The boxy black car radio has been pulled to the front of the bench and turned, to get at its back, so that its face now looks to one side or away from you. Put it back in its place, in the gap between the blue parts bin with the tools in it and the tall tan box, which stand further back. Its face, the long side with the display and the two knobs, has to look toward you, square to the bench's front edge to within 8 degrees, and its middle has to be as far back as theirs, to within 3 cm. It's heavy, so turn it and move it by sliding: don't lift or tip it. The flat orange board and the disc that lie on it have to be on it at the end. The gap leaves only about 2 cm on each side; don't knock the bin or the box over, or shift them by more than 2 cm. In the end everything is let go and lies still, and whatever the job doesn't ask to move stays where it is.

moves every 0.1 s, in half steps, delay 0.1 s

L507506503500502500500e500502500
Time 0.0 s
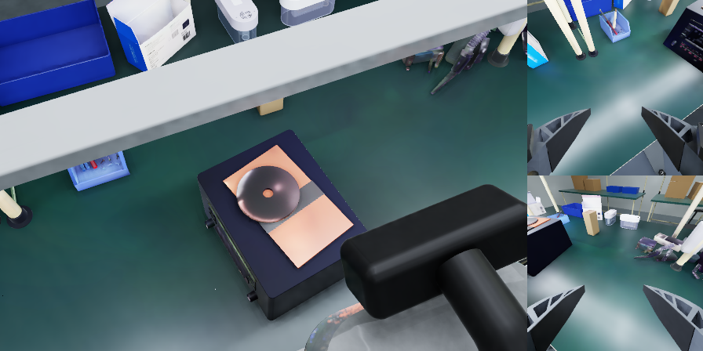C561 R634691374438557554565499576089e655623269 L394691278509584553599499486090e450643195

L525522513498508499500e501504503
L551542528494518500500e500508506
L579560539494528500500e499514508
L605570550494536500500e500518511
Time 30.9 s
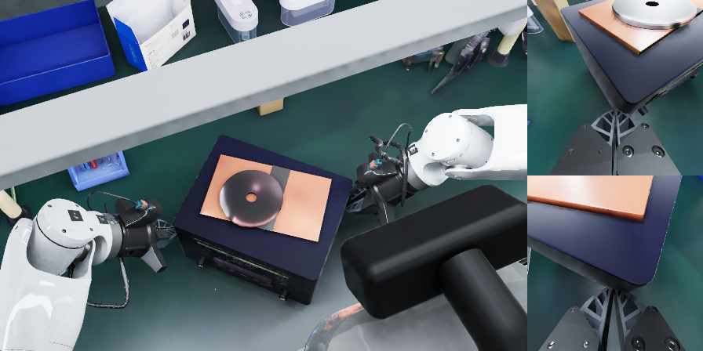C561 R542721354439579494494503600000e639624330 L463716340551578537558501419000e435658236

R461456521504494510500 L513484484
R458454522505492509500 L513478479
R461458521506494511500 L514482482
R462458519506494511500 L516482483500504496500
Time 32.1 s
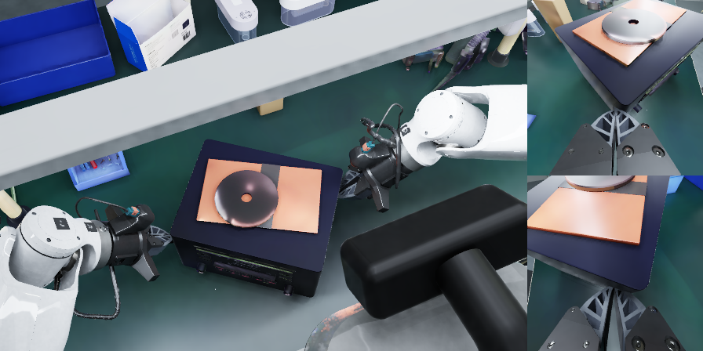C561 R538715358439579490489503599000e637623332 L462711334551578537558501418000e432653231

hold
R504498500502500505500 L490498502501502498500
R510498498505498509500 L481500505500504496500
R514502497505500509500 L475500507
R508512497 L487512510
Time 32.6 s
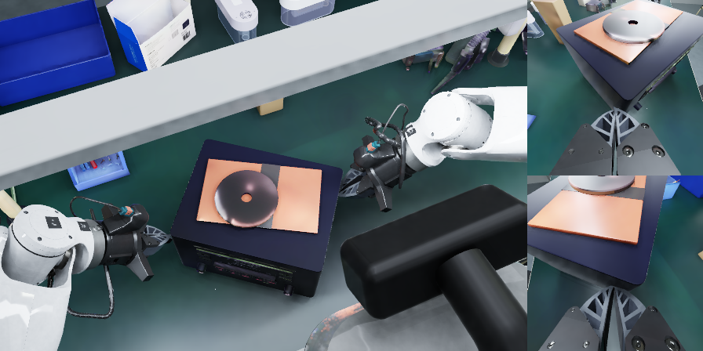C561 R539714358436577492488500599000e638623331 L460710334553577536556500417000e432653232

R505522498 L499524508
R504526502 L501532507
R501526503 L499530508
R501522503 L499524508
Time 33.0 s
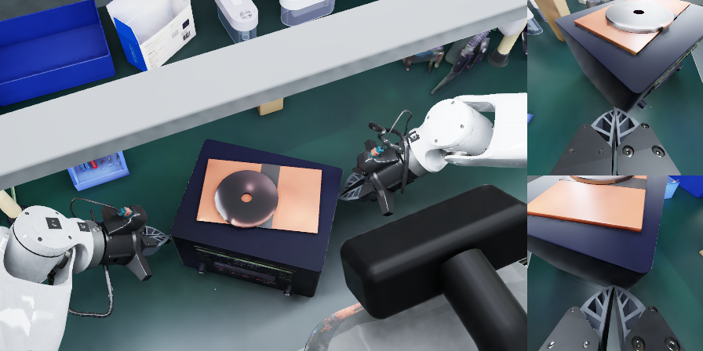C561 R540718358435576493488500599000e638624331 L459715336553577536556499417000e433655234

R502522501 L501524507
R501524503 L501528509
R501526503 L501530509
R501526503 L499530508
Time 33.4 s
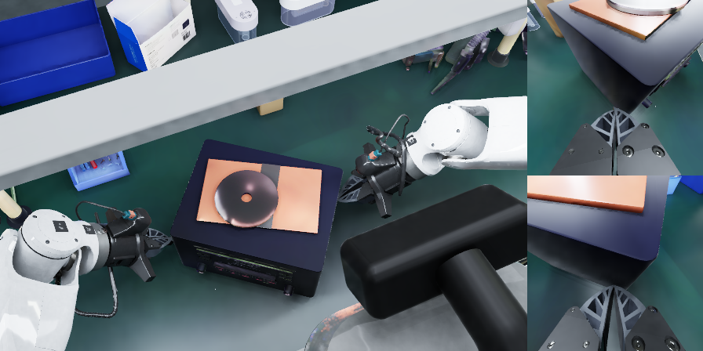C561 R540722359435576493489500599000e637625332 L459720337553577536556499417000e434657235

R502522501 L500524506
R493516501 L508518501
R484512502 L515512500
R482500501 L519502495
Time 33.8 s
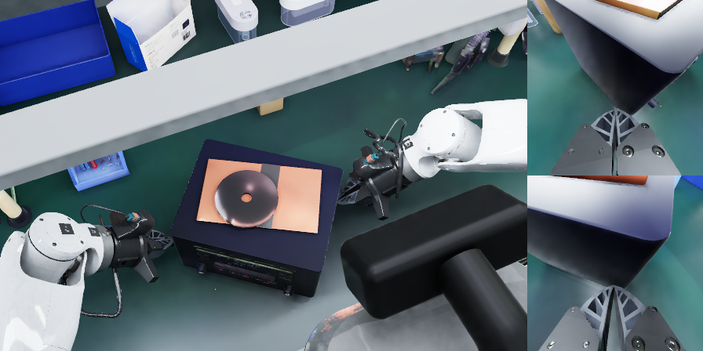C561 R539725360435576493488500599000e635627333 L460724338553577536557500418000e435659236

R486490503 L518492494
R485482505 L512486496
R481478505 L510484496
R476476505 L514484497
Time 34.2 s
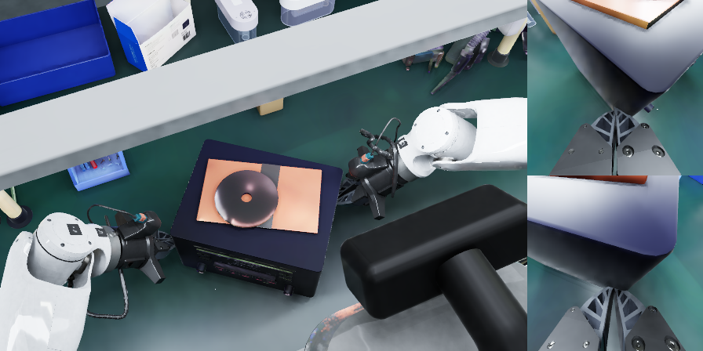C561 R539725360437577492489501599000e634627335 L462722337552577536557500418000e436659235

R474474506 L519486497
R470470509502496505500 L516486492
R466466514504494506500 L517484485
R463464517503494508500 L515482480
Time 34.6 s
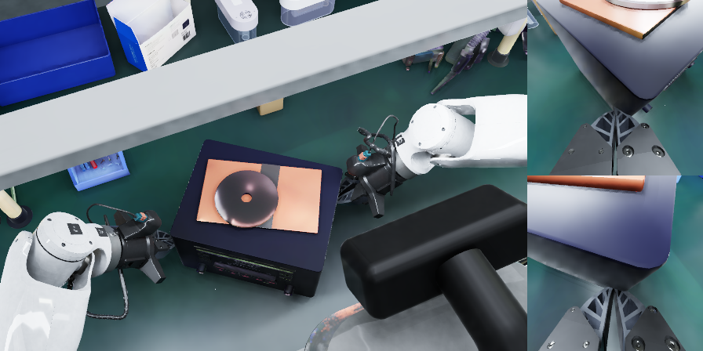C561 R538725360439579491489502599000e633627335 L462720336551578537558501418000e435657234

R459462520504492510500 L515484480
R454460522504492510500 L516482478
R451458523504492510500 L514482476
R451456523504494510500 L514482476
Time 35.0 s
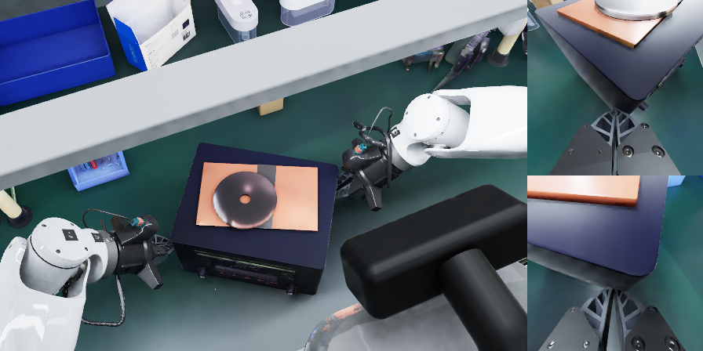C561 R536723362440579489485503599000e632626337 L462718333551578537558501418000e434655230

R451456519504496510500 L516482478
R452456517504496510500 L517482479
R449456518504496510500 L517480479
R449456518502498510500 L517480479
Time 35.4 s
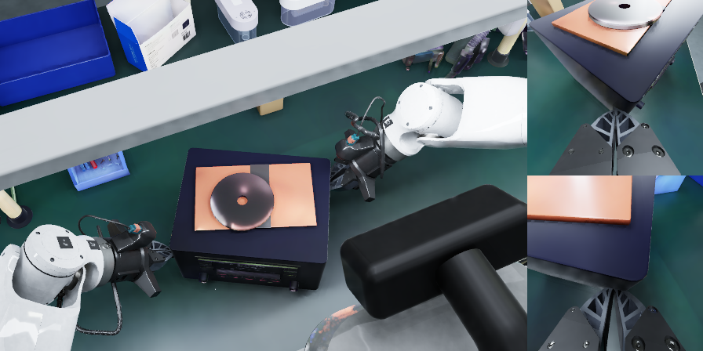C561 R533720365440579489484502599000e629626339 L462715329551578537558501418000e433652226

R448454515502498510500 L517480479
R449454513502496510500 L517480479
R500500500500500500500 L500500500500500500500
R500500500 L500500500
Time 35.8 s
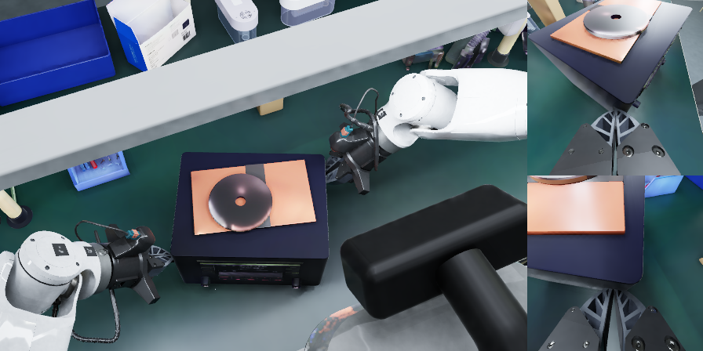C561 R531717367440579489485503599000e628626340 L463712326551578537558501418000e432649223

R506504492
R503504493 L503496499
R503504497
hold
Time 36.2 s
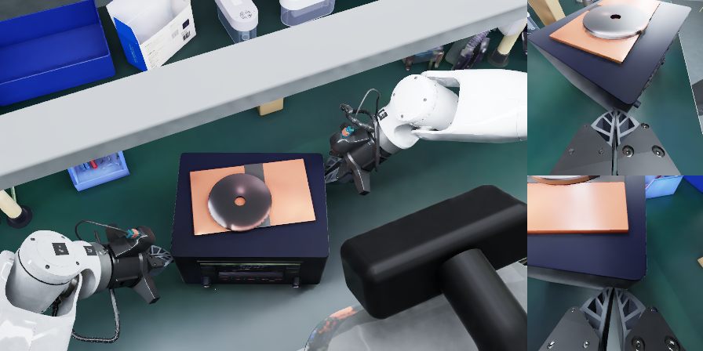C561 R531717367440579489485502599000e629626340 L463712326551578537558501418000e432649223

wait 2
R510502498500498504500 L489500500501502498500
R520500500502496510500 L478500500502504496500
R520502500501498507500 L478500500
R511510500 L483514504
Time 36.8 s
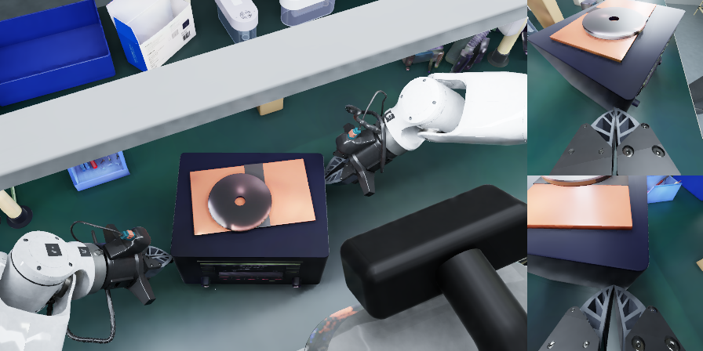C561 R533717367437577489483500599000e630626338 L461712325554576536556500417000e432649224

R502514501 L491524505
R501516503 L496532505
R501516503 L496532505
R499512502 L496526505
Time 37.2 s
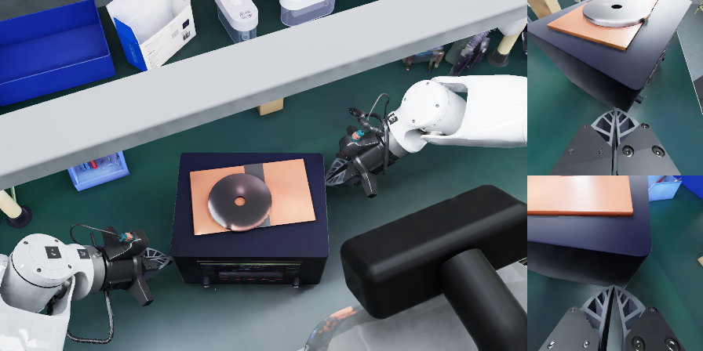C561 R534720367436576489483500599000e630626338 L460716326554576536556500417000e433651225

R500514500 L496526505
R499514502 L496528505
R501516503 L496532505
R499516502 L496532505
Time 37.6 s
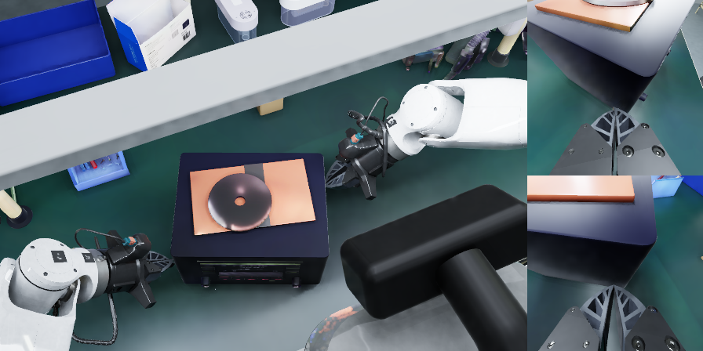C561 R534722367436576489483500599000e629628339 L460721326554576536556500417000e434653226

R500514500 L496526505
R491512501 L503518503
R482510501 L512514503
R481498499 L514502502
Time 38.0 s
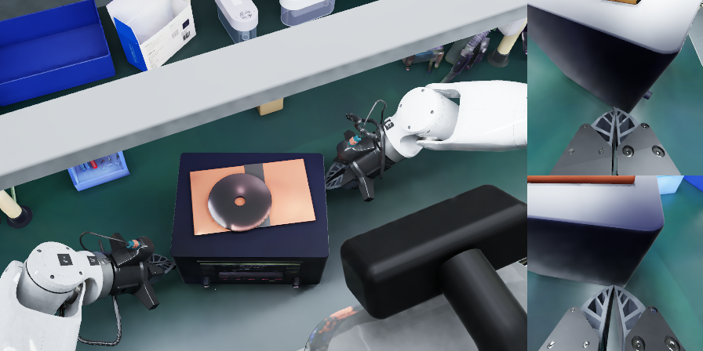C561 R533725368436576489483500599000e628629340 L461725327553576536556500417000e435655227

R485488500 L515490500
R484480502 L512486498
R482478501 L513484499
R483482499 L517484501
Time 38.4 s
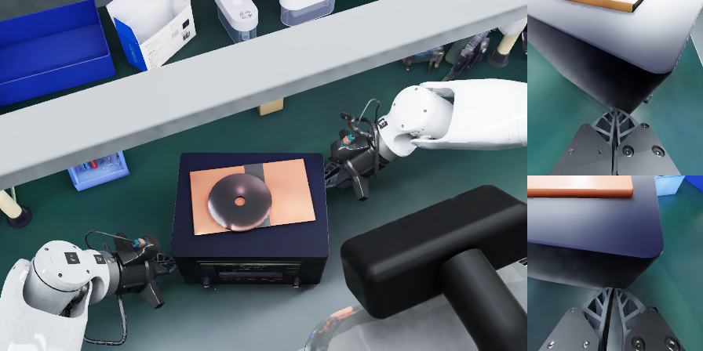C561 R531724368437577489483501599000e626629340 L463724327552577536557500418000e435655226

R481482499 L522482500
R477476503 L521478496
R472472506 L519476491502504494500
R466466508502498505500 L519472486502504494500
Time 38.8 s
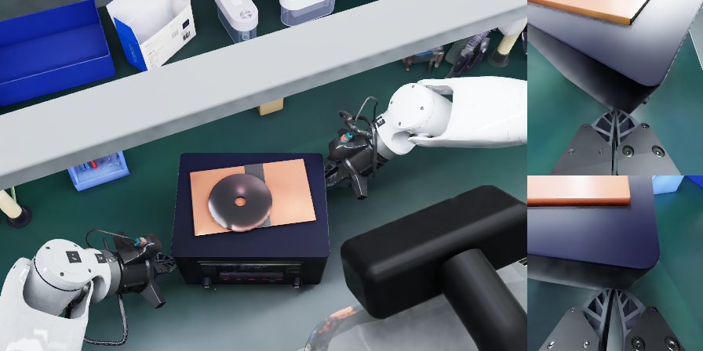C561 R531723368439578489484502599000e626628341 L463722327551578536558501418000e435654225

R459460509501496507500 L518472484
R454454511501496509500 L517472481
R449450513502498510500 L517474481
R454456507502498510500 L514482486
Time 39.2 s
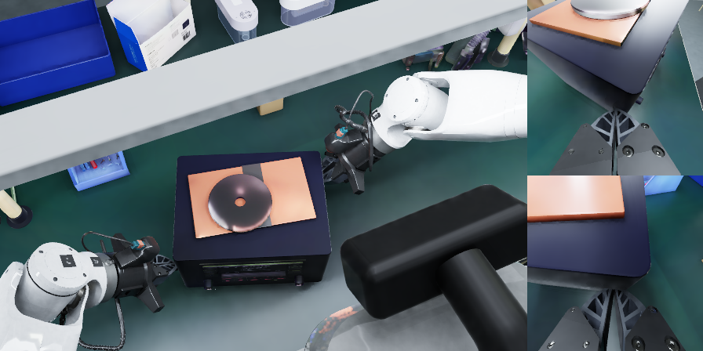C561 R529721369440579488484503599000e625627342 L464717324552577537557501418000e434651222

R452456506502496510500 L514482488
R450454505502496510500 L512476486
R454456502502496512500 L514480488
R452456500500496511500 L511482489
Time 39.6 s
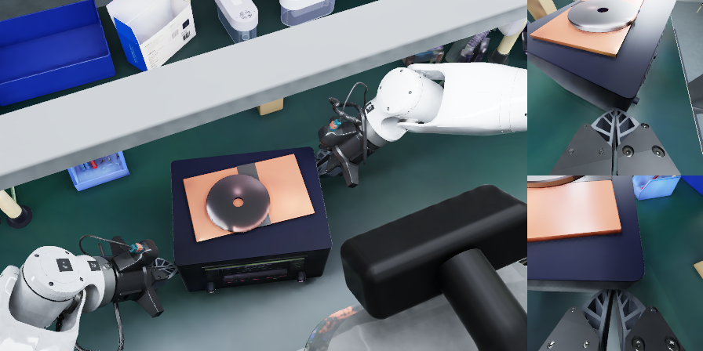C561 R526718371440579489485502599000e623627343 L464714321552577536557500418000e433648219

R450454501501496509500 L512478488
R452456500501496509500 L511482489
R453454498500494511500 L511480489
R451454497500494511500 L512476486
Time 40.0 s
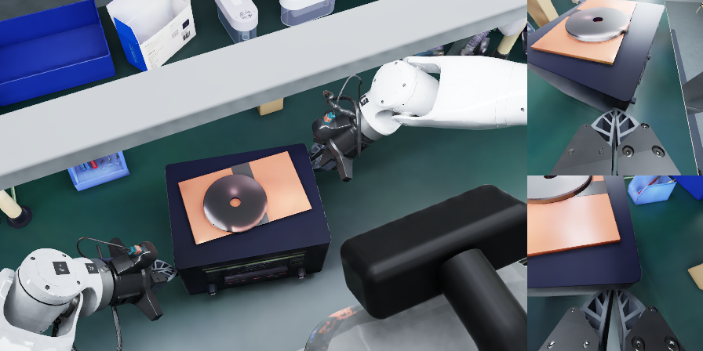C561 R524715373440580490485502599000e622626344 L465711319552577536557500418000e432645217

R453456498500496511500 L511482489
R451456497500496511500 L511484489
R450454496501496509500 L512478488
R455456494501494509500 L511482489
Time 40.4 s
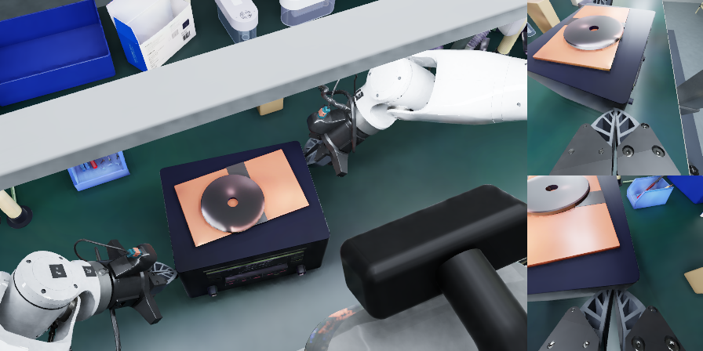C561 R521712374440579490485502599000e621626345 L465708317552577536557500418000e432643215

R453454493500494511500 L511482489
R451454493500494511500 L512478488e508498486
R454458492500494511500 L511482489e507502488
R454456492500494511500 L511482489
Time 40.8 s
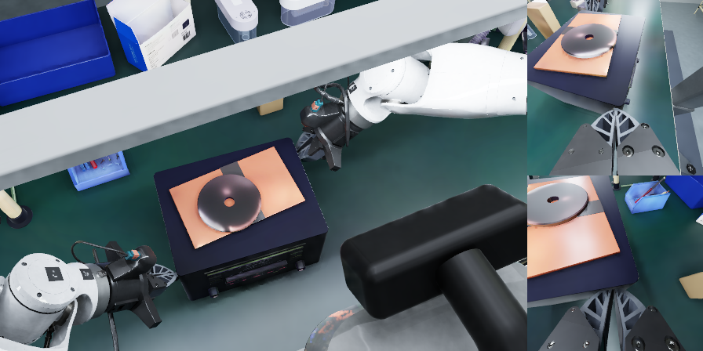C561 R518709375440579490485501599000e619625346 L466705315552577536557500418000e433641213

R452456491499494508500 L511478489
R454458492499494508500 L510484491
R460462488498494510500 L509490495
R467468486498494510500 L508492497
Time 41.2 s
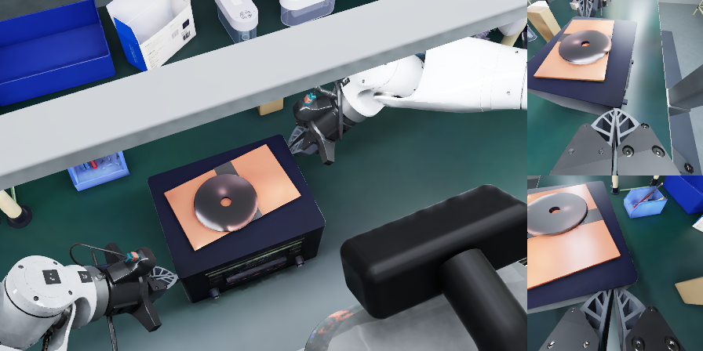C561 R515706376440579491485500599000e617624347 L467702313552577536557500418000e433640211

R469472485499496508500 L507494499
R469472485499496508500 L506496500
R469472485499494508500 L506496500
R469472485498494510500 L506496500
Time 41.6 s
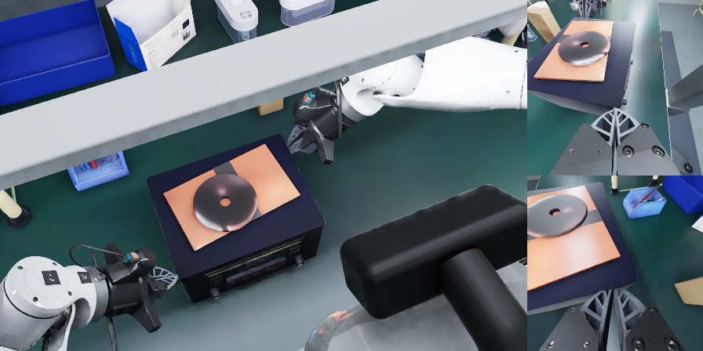C561 R514705376440579491486501599000e617624347 L467702313552577536557500418000e434640210

R469472485498494510500 L506496500
R469474485498494510500 L506496500
R469474485498494510500 L506496500
R469474485499494508500 L506496500
R469474485499494508500 L506496500
R469474485499494508500 L506496500
R469474485498494510500 L506496500
R469474485498494510500 L506496500
R469474485499494508500 L506496500
R500500500500500500500 L500500500500500500500
hold
R496498498
R496496498
R506500492499502502500 L496502498500498500500
R516502487500506500500 L491506496500494500500
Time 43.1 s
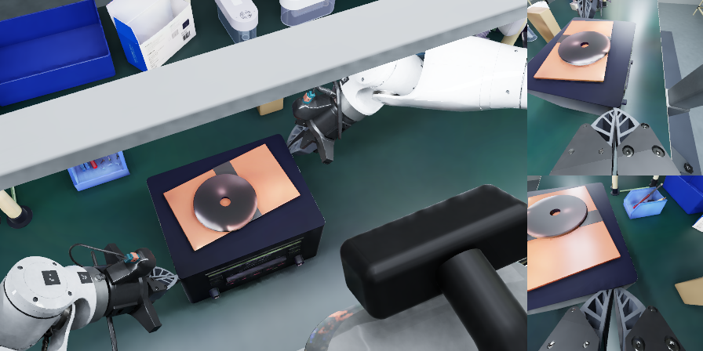C561 R514705376439579491486501599000e617624347 L467701313552577536557500418000e434640210

R525506482500506500500 L487510495499492502500
R528508484500508500500 L483512495499490502500
R528508484500508500500 L481512494499490502500
R520506489 L484510496499492502500
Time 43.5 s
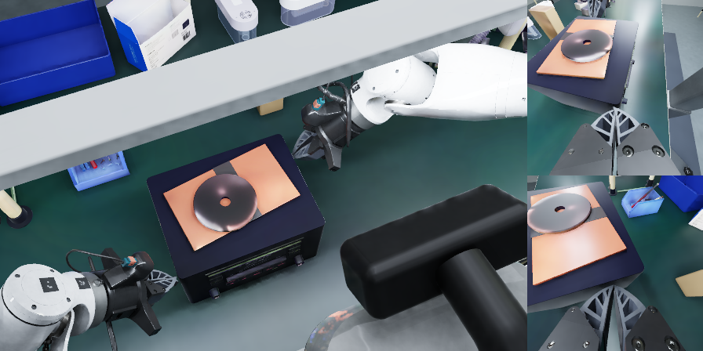C561 R518706373438578494490500600000e622624344 L466702312551577539560500420000e436641208

R515508485499504497500 L492512494497494501500
R514510478499506497500 L494514493499494502500
R515512469 L494516493499494502500
R514512471500504500500 L495516491499494502500
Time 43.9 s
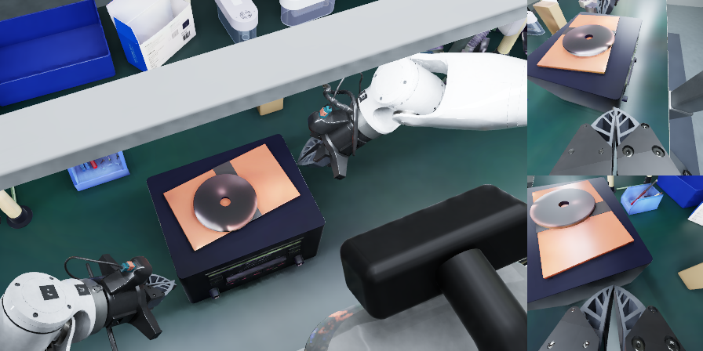C561 R521707370438579496493500600000e626624342 L465704311550577540563500422000e438642206

R513512473500506500500 L494514493498492504500
R515512469498506499500 L495514491499492502500
R515512469498506499500 L495516491499494502500
R512510477 L494514493499494502500
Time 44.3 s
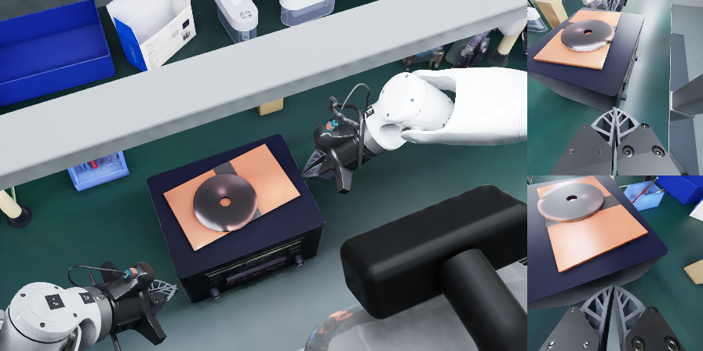C561 R523709365438578498497500600000e629625339 L466706310548577542566500425000e440643204

R512510477501504498500 L498512495499494502500
R514510478 L500514496499494502500
R515512469498504499500 L500516494499494502500
R516512472498506499500 L502516494497494501500
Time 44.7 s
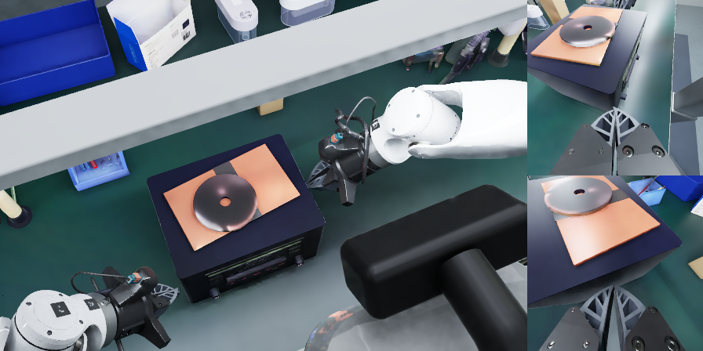C561 R525710360438578500500500600000e632625337 L466707309546577544568500427000e442643202

R514512471498506499500 L503518493497492501500
R514512471500506500500 L502516494499492502500
R514512471 L505516493497494501500
R513510475498502499500 L502514494
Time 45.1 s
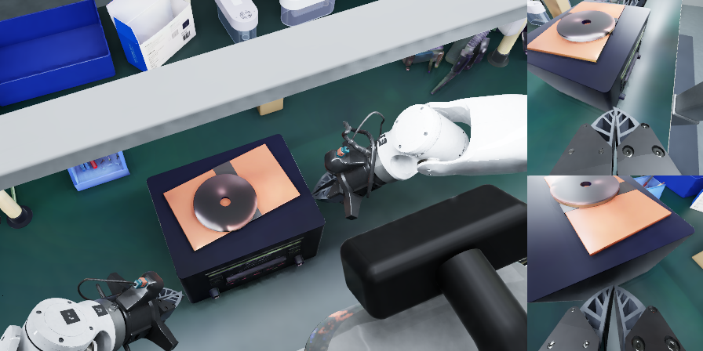C561 R527712355438578503504500600000e634625335 L468710308545577545571500430000e444644200

R511508479500504500500 L501514498499494502500
R512510477500506500500 L500516500499492502500
R513512469 L503516497500494500500
R513512469500504500500 L503516499499494502500
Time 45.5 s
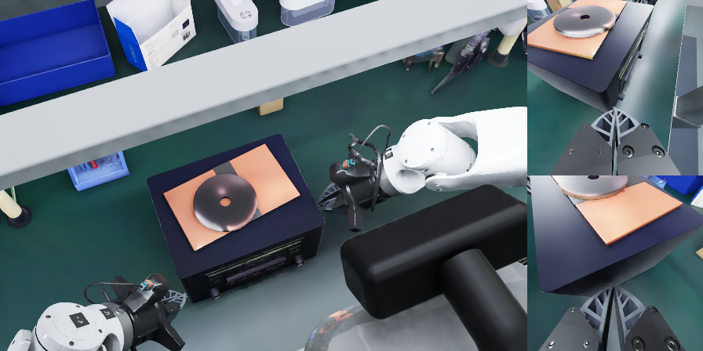C561 R529714351438578504507500600000e636626332 L469711308543577547574500432000e446645199

R514510471500506500500 L503516497499494502500
R515512469 L505516498499494502500
R514510471498504499500 L503518499499494502500
R511508479500504500500 L503514499
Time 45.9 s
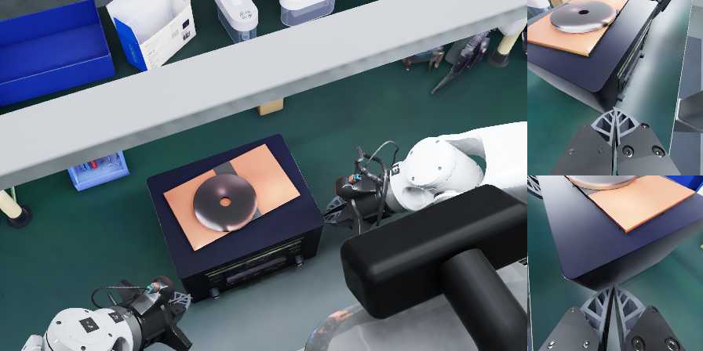C561 R531716345437578506510500599000e638626330 L471714308541577548576500435000e448646198

R507508477500504500500 L502514501498494499500
R504510474500506500500 L501514503499492502500
R505512467 L503516503499492502500
R505512467498504499500 L504516502500494500500
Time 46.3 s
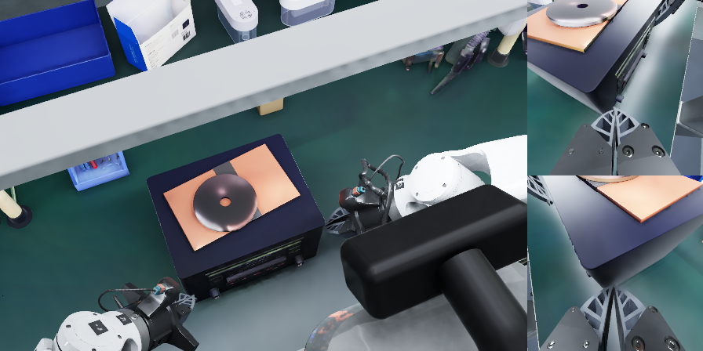C561 R532717341437577509514500599000e640626329 L473716308540577550578500438000e450648198

R504512469500506500500 L503516503500494500500
R503512467499506502500 L501516503499494502500
R503512467 L501516503499492502500
R492512482500504500500 L498518504499492502500
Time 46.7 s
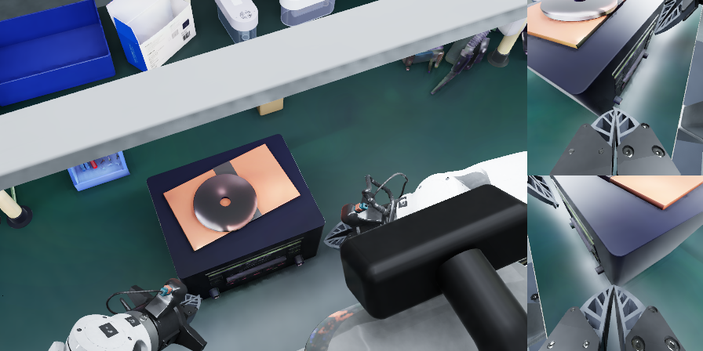C561 R533719335437577512518500598000e640628328 L474718309538577551581499441000e452650198

R479512493500506500500 L498520506499492502500
R474514496499506502500 L494522508499492502500
R474514500499506502500 L494524508500492500500
R473514502500506500500 L494524508500492500500
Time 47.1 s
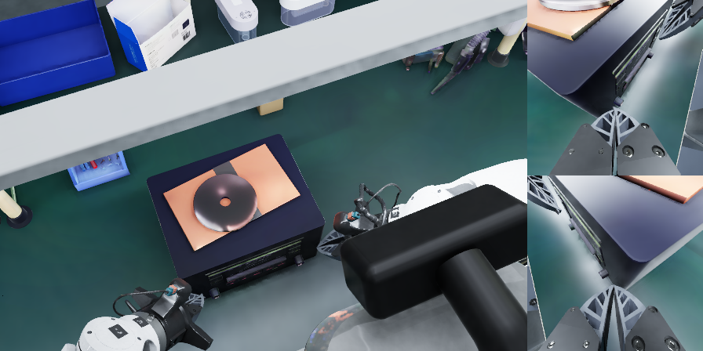C561 R529722333437576514522500598000e637631330 L475721310536577553583499445000e454652198

R475512503 L495522507499494502500
R484506506 L492512510
R492500514 L488504512
R496492516 L486496514
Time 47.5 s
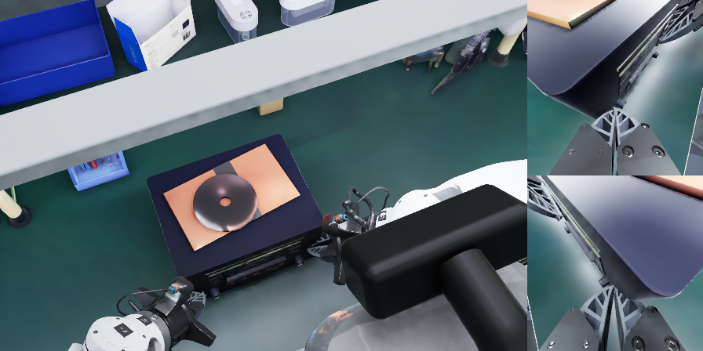C561 R525723334437576515524501597000e633634333 L475723312535576554585499447000e455654199

R494486519 L487492510
R493482521 L487492510
R491480527 L486492512
R489480532506502502500 L487492516
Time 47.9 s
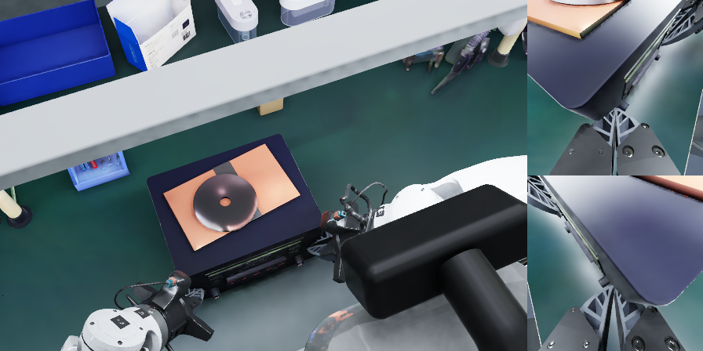C561 R525723334438578513523503597000e633634333 L475722313535577553585498447000e454655200

R487478536507502505500 L484490522
R484476543507502505500 L483486525505496504500
R483476545507502503500 L480484526505496504500
R482474549507502503500 L480484528503496503500
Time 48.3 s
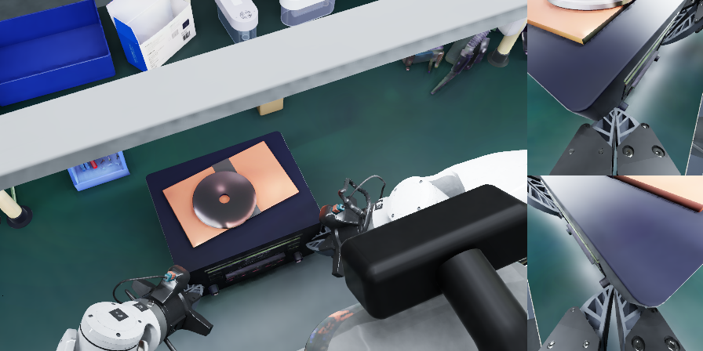C561 R524721336438578512523504597000e633633334 L474720315535577553585497448000e453656202

R480472552507502503500 L481482531
R480472552508500506500 L479482530505498504500
R481472551508500506500 L479484530505498504500
R481472551507502503500 L479484530
